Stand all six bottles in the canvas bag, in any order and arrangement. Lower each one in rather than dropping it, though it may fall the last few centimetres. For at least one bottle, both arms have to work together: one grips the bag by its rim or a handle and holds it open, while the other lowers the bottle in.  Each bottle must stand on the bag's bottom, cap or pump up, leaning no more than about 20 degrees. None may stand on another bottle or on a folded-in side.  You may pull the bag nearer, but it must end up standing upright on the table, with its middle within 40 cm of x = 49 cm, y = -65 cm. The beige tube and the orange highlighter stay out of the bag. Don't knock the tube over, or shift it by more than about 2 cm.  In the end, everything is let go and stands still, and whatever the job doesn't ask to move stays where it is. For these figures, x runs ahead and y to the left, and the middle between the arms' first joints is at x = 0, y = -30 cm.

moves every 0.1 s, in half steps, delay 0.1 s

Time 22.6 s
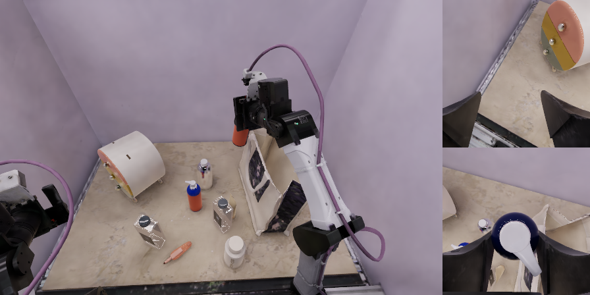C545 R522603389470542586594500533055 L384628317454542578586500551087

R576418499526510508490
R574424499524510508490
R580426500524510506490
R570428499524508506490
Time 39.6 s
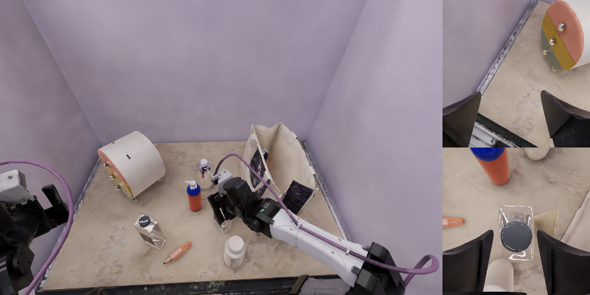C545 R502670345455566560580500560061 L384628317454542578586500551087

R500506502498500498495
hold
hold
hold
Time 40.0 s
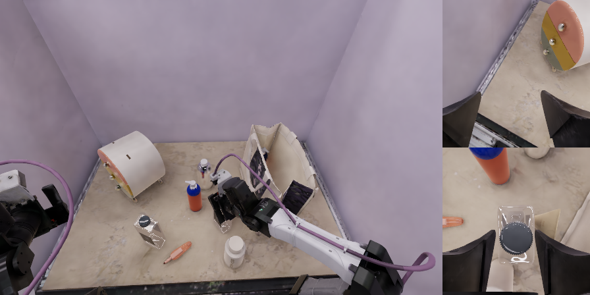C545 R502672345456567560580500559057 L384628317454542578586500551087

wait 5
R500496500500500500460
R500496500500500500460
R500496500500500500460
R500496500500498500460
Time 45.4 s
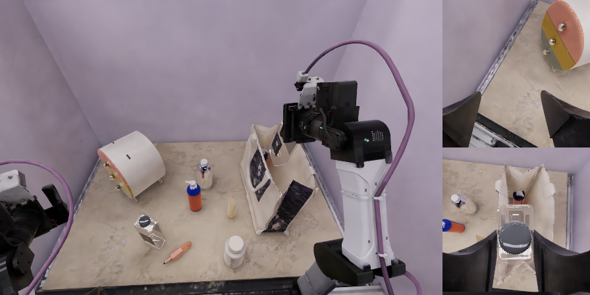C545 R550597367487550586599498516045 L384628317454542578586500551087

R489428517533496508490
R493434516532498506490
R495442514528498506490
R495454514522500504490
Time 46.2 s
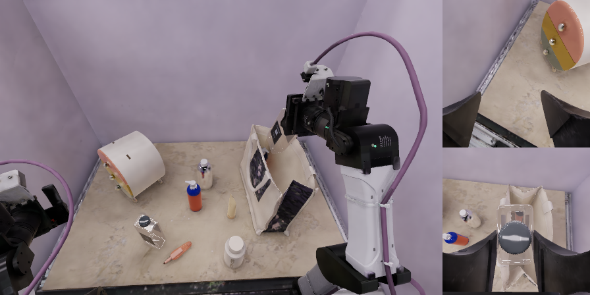C545 R549587368484536592598499517045 L384628317454542578586500551087

R497504508
R498506506
R500508504
R500508504
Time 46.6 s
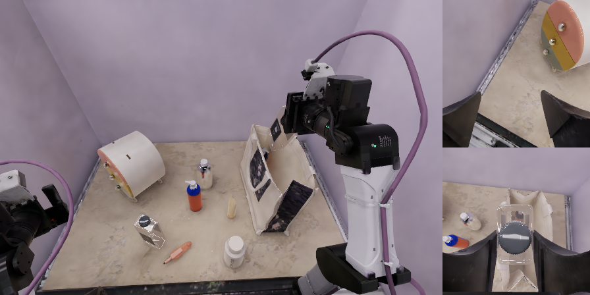C545 R549587368484534592598499517045 L384628317454542578586500551087

R500508504
R498506502
R500504500
hold
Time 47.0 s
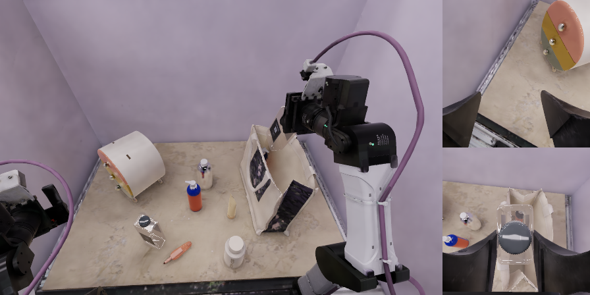C545 R549588369484535592598499517045 L384628317454542578586500551087

hold
R500500496
R499524516492500497490
R497546536484500497490
R497548538484500497490
R493564544478500496490
R495568538476500496490
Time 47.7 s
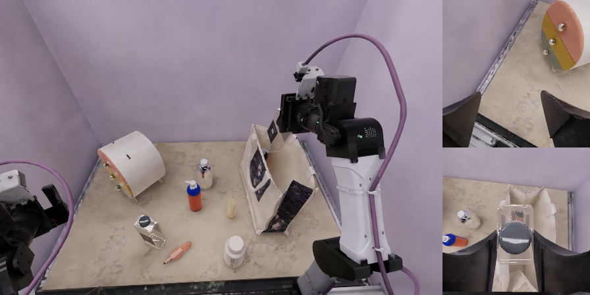C545 R547595376484542589598499518045 L384628317454542578586500551087

R498562528478500496490
R498572526476500496490
R498580526474500496490
R498578522476502496490
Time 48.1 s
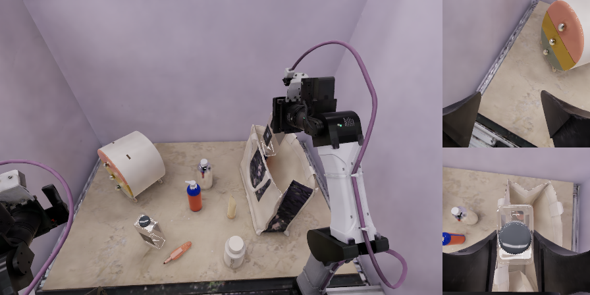C545 R546604381484551585598500518045 L384628317454542578586500551087

R500588526476502498490
R500594530478502498490
R502576526484502499490
R504574524488502501490
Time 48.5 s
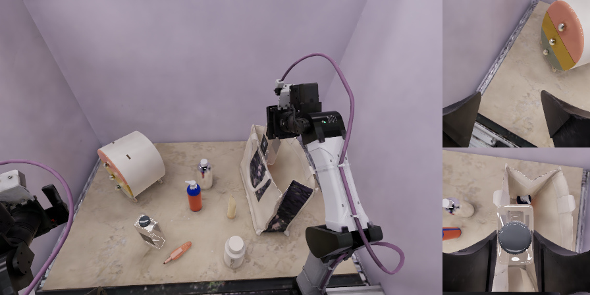C545 R546618386486561578598500518045 L384628317454542578586500551087

R504572524492502503490
R505552516494502504490
R508548507
R508536503502500506490
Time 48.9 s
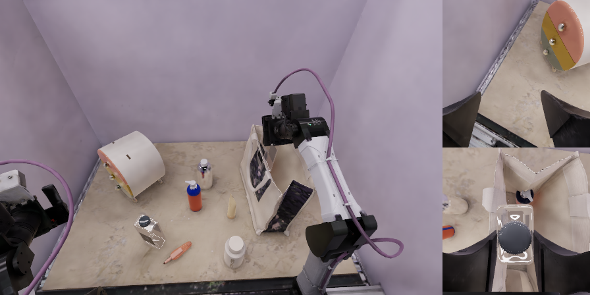C545 R546630390486566574598501518045 L384628317454542578586500551087

R510554505501500508490
R512560499499500508490
R510550499503502510490
R506538498507500513490
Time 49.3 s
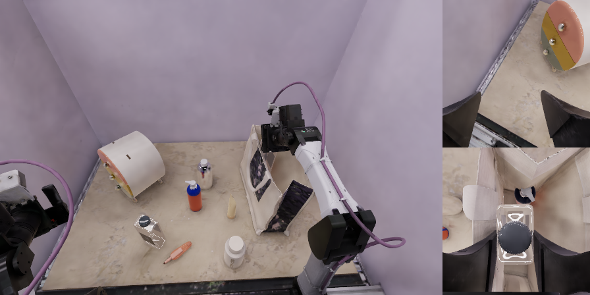C545 R547645393485569571598504518045 L384628317454542578586500551087

R500530500509500515490
R496528502511500515490
R492530505509502515490
R486534505509500515490
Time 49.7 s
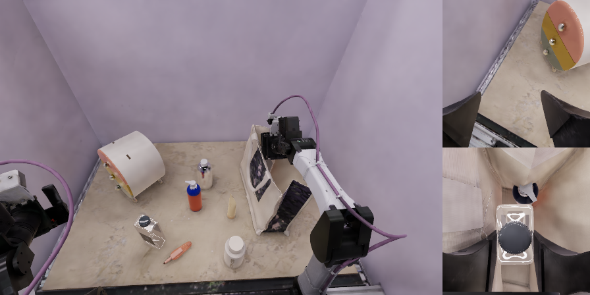C545 R547655395482567572598507518045 L384628317454542578586500551087

R483530509507500515490
R479528515505500512490
R478524521501500510490
R478526524497500508490
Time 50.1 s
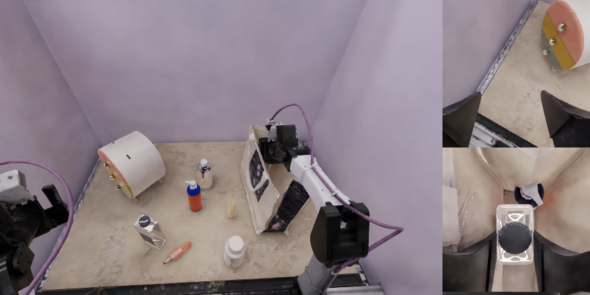C545 R546660397480564574598511517045 L384628317454542578586500551087

R483530519495500508490
R485528509
R486516503500500502490
R486508501
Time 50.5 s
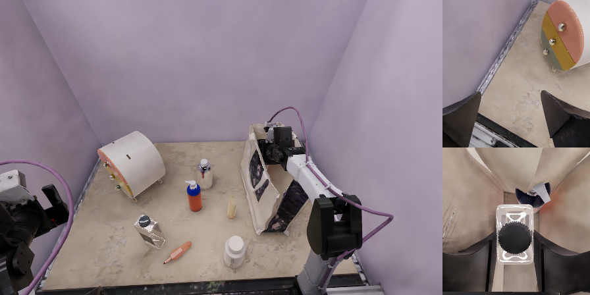C545 R545666400479566572598513517045 L384628317454542578586500551087

R486512499
R488516497
R490520495500502498490
R490524495
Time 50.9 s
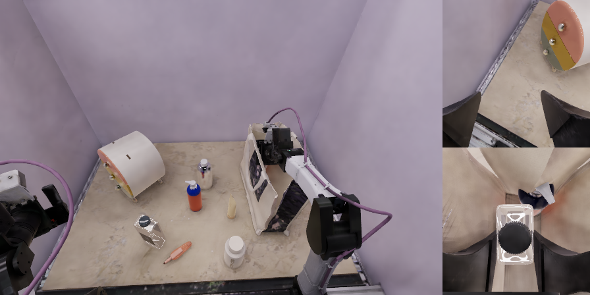C545 R544668400478565573598513518045 L384628317454542578586500551087

R492522493
R494516494
R496514494
R498510494
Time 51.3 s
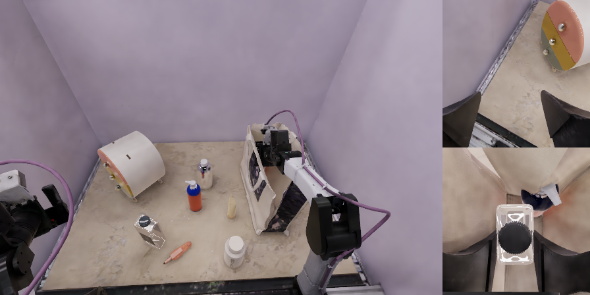C545 R543669400478564573597512519045 L384628317454542578586500551087

R499512492
R499510492
R499512492
R499510492
R499508492
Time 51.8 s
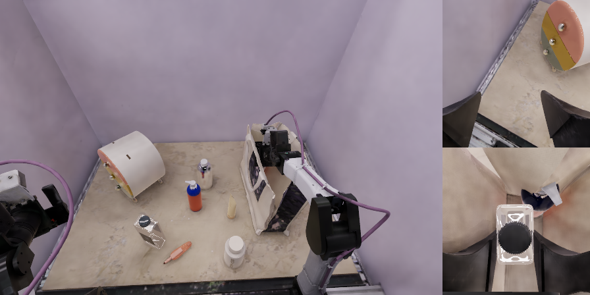C545 R543670400479564574598512518045 L384628317454542578586500551087

R500506494
R500502496
R500502496
R498504496498500498490
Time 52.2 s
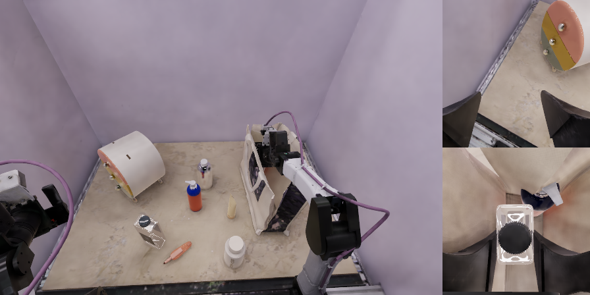C545 R542670400479565573598512517045 L384628317454542578586500551087

R496506496498500496490
R496508496498500494490
R496510496498500494490
R496510496498498494490
R496510496498498494490
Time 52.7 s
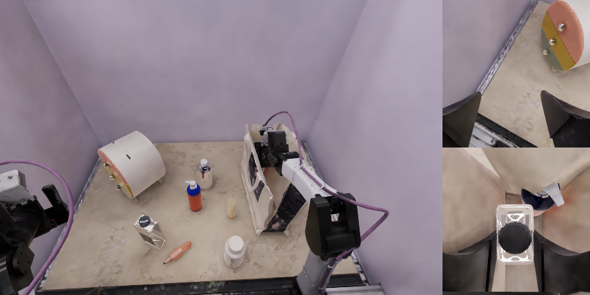C545 R542670400481565574598510516045 L384628317454542578586500551087

R496510496498498494514
R498510496498498496510
R500510496498498496510
R501520488492498495500
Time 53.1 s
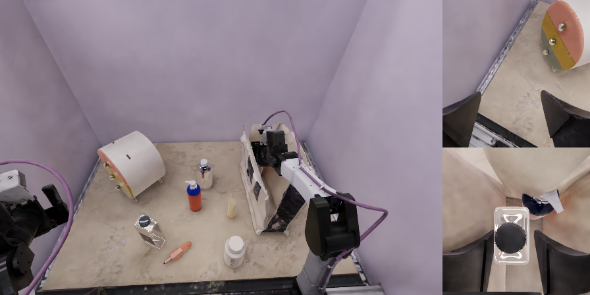C545 R541668402481561577598509517055 L384628317454542578586500551087

R505526480488498495500
R506528478486498495500
R506506476486498495500
R506482472486498495500
R508450469488498495500
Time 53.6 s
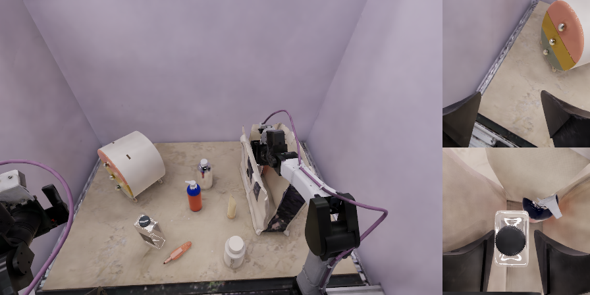C545 R541668401482562576598509517055 L384628317454542578586500551087

R508418469490498497500
R525386460496498500500
R540370449
R543364439498498496500
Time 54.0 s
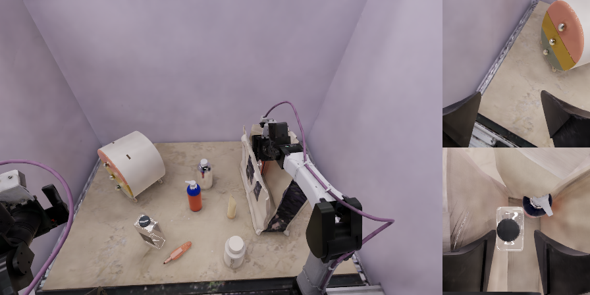C545 R542657399482563576598508517055 L384628317454542578586500551087

R537364438495498492500
R512368439493496489505
R496380438489494487505
R465412427483486487509
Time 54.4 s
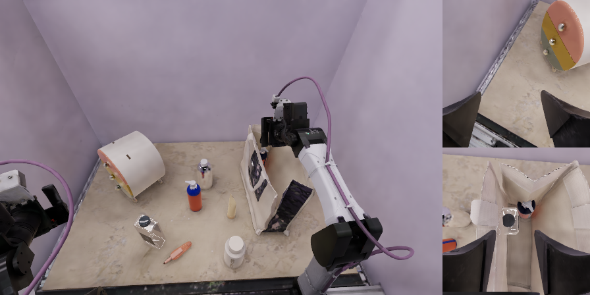C545 R545624392483554582598505518059 L384628317454542578586500551087

R436448421477480484506
R426502420471478484510
R429534423471478484506
R439546429475480484500
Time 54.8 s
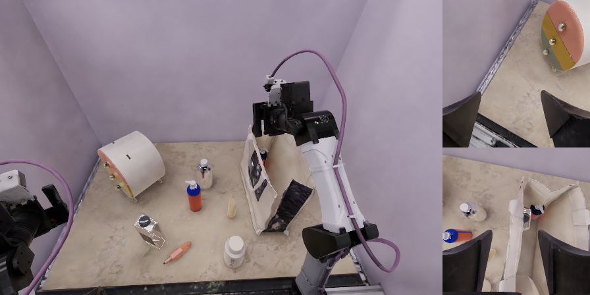C545 R532611382474556579595502530070 L384628317454542578586500551087

R462538449481486487500
R459530451487486489506
R456524447491484491506
R442524440492480493505
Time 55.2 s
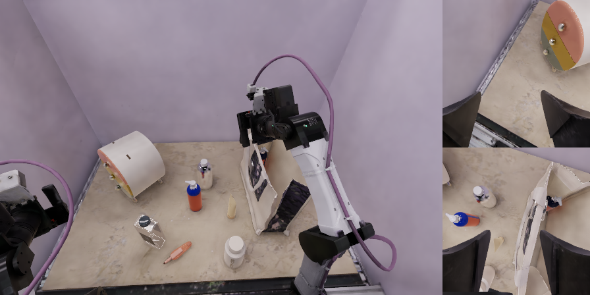C545 R523614376469561573592500539075 L384628317454542578586500551087

R451518450494484496500
R451518458498484496500
R446520464498486496500
R435526459498482498500
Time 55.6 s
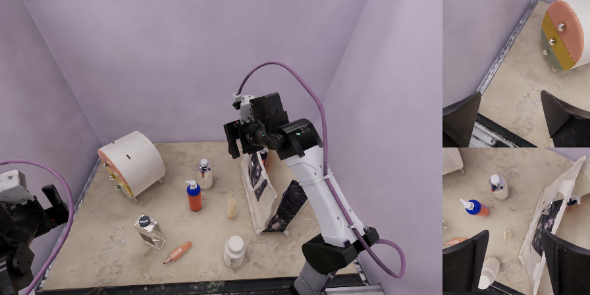C545 R513617367463563568587499549075 L384628317454542578586500551087

R446518468500486498500
R446520470500486500500
R444518470502486500500
R432522463500482500500
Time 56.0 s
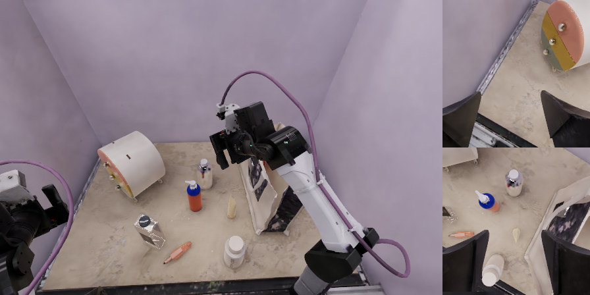C545 R503619360456563564582498558075 L384628317454542578586500551087

R444520470500486500500
R444520470500488502500
R442526470500488500500
R433528461498484502500
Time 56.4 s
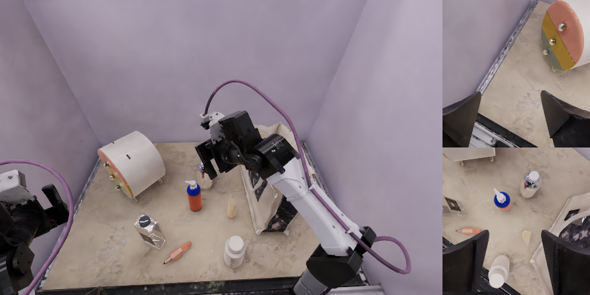C545 R493623354450563559575498566075 L384628317454542578586500551087

R444520470500488502500
R444522472498488502500
R440526472498486502500
R428534463498484500500
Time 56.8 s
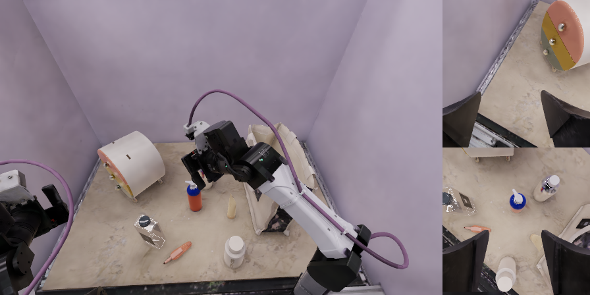C545 R484624348443562554568498573075 L384628317454542578586500551087

R440538472496486500500
R436542473496486498500
R432548475496486498500
R420554468494482496500
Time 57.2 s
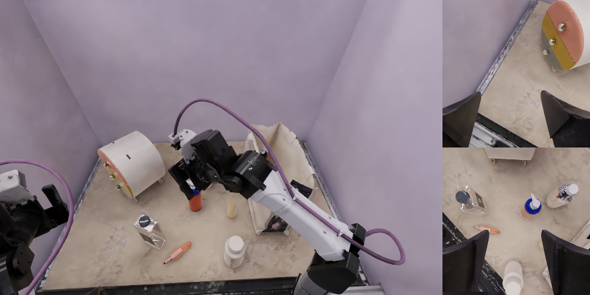C545 R475626341437560549561498579075 L384628317454542578586500551087

R432554473494486496500
R434554475494486496500
R432552473496484498500
R422554464496482498500
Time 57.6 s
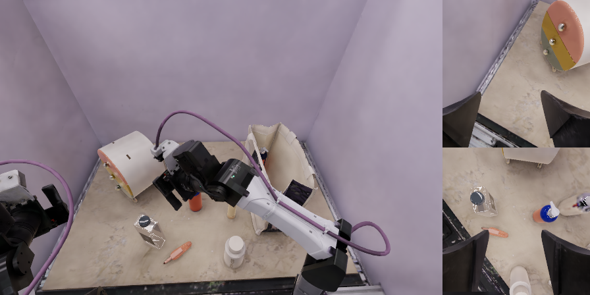C545 R465631336434561544554498584075 L384628317454542578586500551087

R432554471496484496500
R432562473494484496500
R432566473494482496500
R428568471494480496500
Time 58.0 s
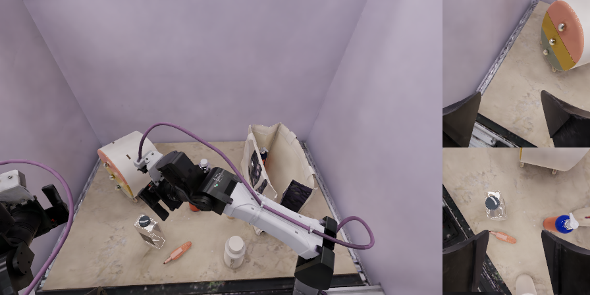C545 R455636331431561539548499588075 L384628317454542578586500551087

R436564471496482496500
R447568480496484496500
R459564489496488496500
R466562496498490496500
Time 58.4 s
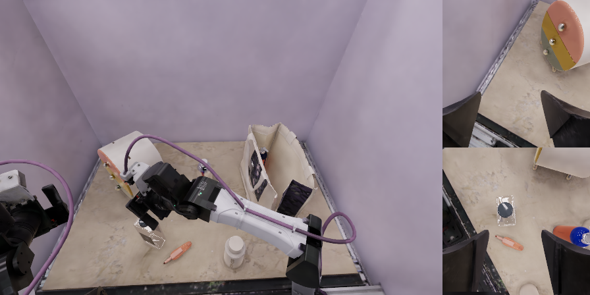C545 R448642327428561533542499591075 L384628317454542578586500551087

R468560496498492496500
R472558494496492496500
R476552494496492496500
R478548496496494496500
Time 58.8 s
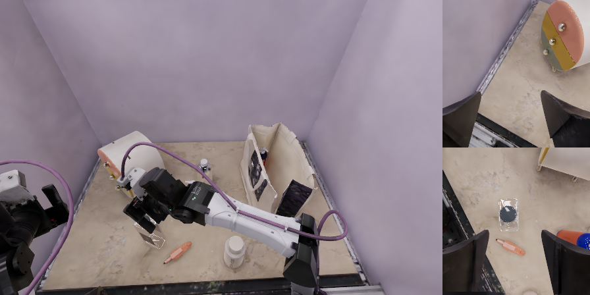C545 R445647327428561532540499592075 L384628317454542578586500551087

R480548495496494496500
R480550495496494494500
R482550493496492494500
R484546495496494494500
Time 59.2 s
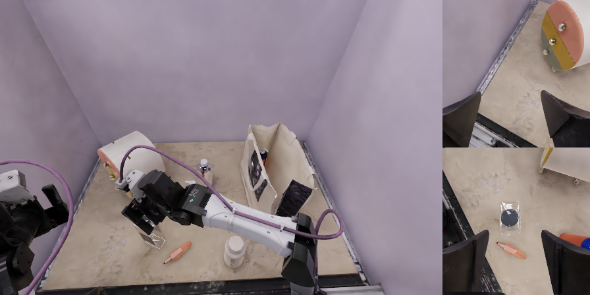C545 R443649327427560532540499592075 L384628317454542578586500551087

R490542495496494494500
R492538495496494494500
R492536495496494494500
R494536494496494494500
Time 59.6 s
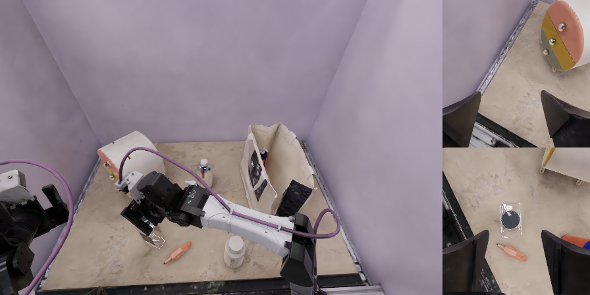C545 R442650327427560532539499592075 L384628317454542578586500551087

R494534494496494494500
R496532496496496494500
R496524496496496494500
R498510498
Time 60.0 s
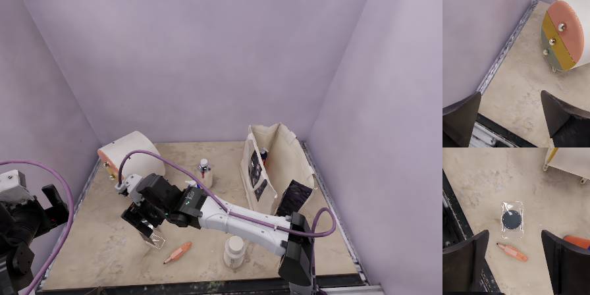C545 R441654326428563529537499593075 L384628317454542578586500551087

hold
R502494500
R504492500
R504492500
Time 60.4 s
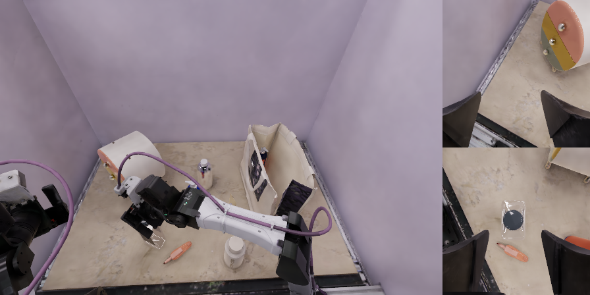C545 R441655326428563528536500593075 L384628317454542578586500551087

R502492500
R502492500
R502492500
R502492502
R500492502
R500492502
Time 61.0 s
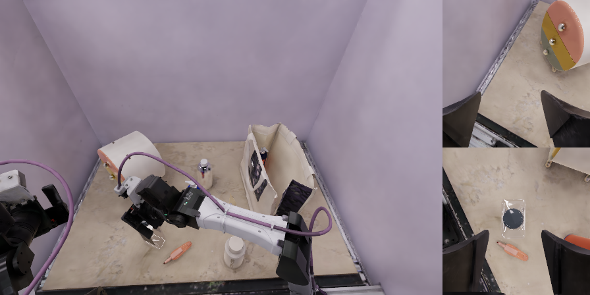C545 R441655326428564528536500593075 L384628317454542578586500551087

R500492502
R500494502
R500496502
hold
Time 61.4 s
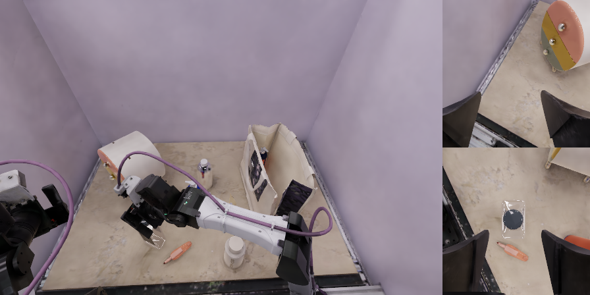C545 R441654326428563528536500593075 L384628317454542578586500551087

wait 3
R494528502
R488554501
R480582503
R474606502
R474586502
R472576502
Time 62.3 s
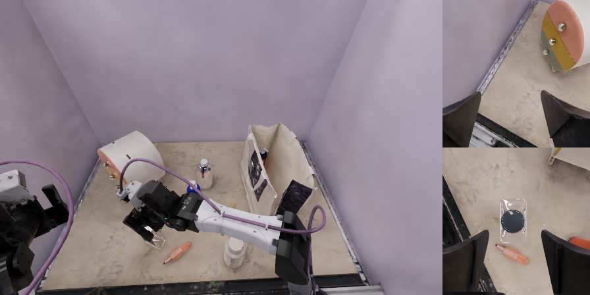C545 R440664327429564528536500593075 L384628317454542578586500551087

R474564502
R480548501502500504492
R486542499500500502492
R492536497500500500494
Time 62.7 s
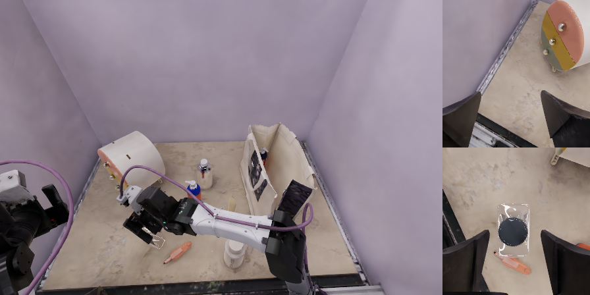C545 R437669327427563528536500593069 L384628317454542578586500551087

R492530497
R494532496
R496534496
R498532496498500496492
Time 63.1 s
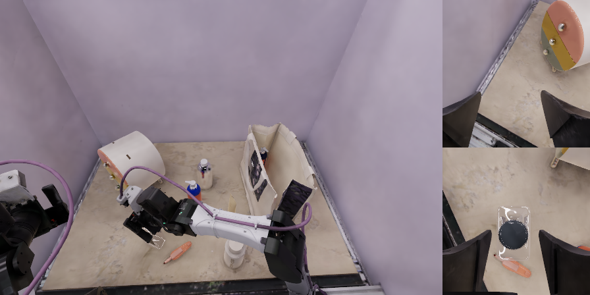C545 R437669327427562529536500593068 L384628317454542578586500551087

R500524498498502498492
R500508500500502500494
hold
R500492502
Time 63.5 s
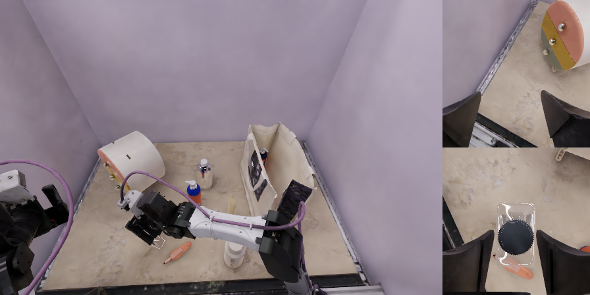C545 R436673327428563528536500593061 L384628317454542578586500551087

R500492502
R502494502500502500492
R502494502500502500492
R502494502500502500494
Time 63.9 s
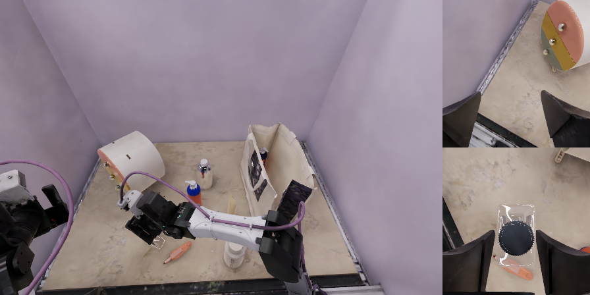C545 R436673327428563528536499593056 L384628317454542578586500551087

R502494500
R502494500
R502494500
R500494498500500500460
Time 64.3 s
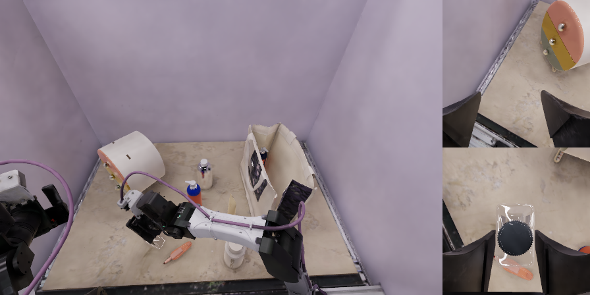C545 R436673327428563529537499593053 L384628317454542578586500551087

R502494498500500500460
R502494500500500500460
R500496500500500500460
R500496498500500500460
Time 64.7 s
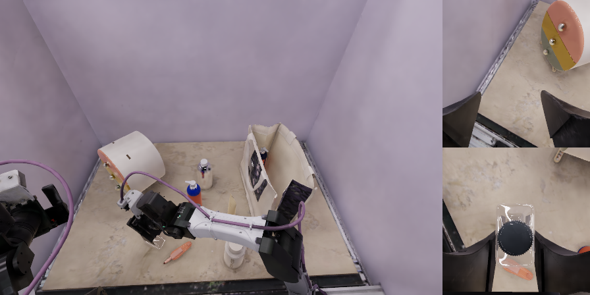C545 R436673327428563529537499593045 L384628317454542578586500551087

R492480501502498504490
R484464505503498510490
R477438506505498514490
R473412510507500519490
R485374517508502523490
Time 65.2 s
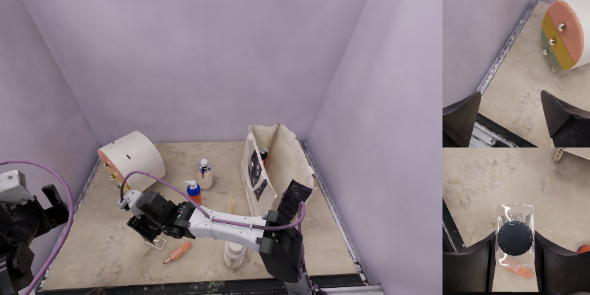C545 R437673327429565528537499593045 L384628317454542578586500551087

R492340524510506527490
R486348525512506531490
R516328533514512533490
R514348531514510533490
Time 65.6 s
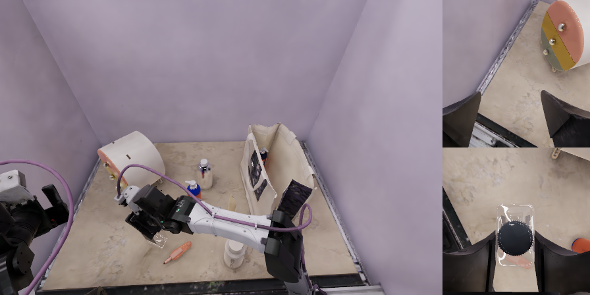C545 R439666326431567528538500593045 L384628317454542578586500551087

R539324537516516533490
R525336538516514535490
R509354537516512535490
R529342542517516535490
